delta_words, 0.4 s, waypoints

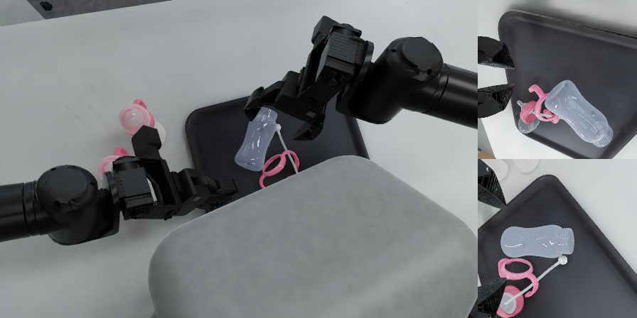R 68 697 184, -30 94 -18, 91 22 -34, 92. L -15 733 51, 60 80 3, 69 -54 47, 21. Camera 826, 0 98 17, 100 0 0

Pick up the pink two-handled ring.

R right 0 L right 58 down 46 away 16 tipnear 7 ccw 8 tipleft 3 close 1
